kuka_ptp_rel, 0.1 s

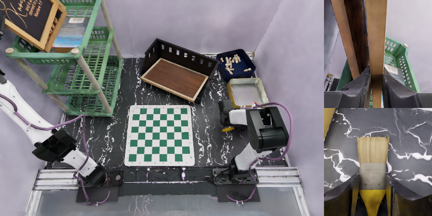R joints 6 94 33 -17 62 76, 257 -413 19, 20 -87 -45, -97 -22 0, 37. L joints 47 96 131 -20 44 -36, 356 510 585, 98 5 19, -4 -90 44, 14. Camera -183 15 948, 50 1 -86, -1 -100 -2

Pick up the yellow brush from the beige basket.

R: GRIP(0.0)
L: PTP_REL {A1 -1.52, A2 -0.71, A3 -0.81, A4 -0.23, A5 -1.64, A6 -1.93}
L: GRIP(0.0)
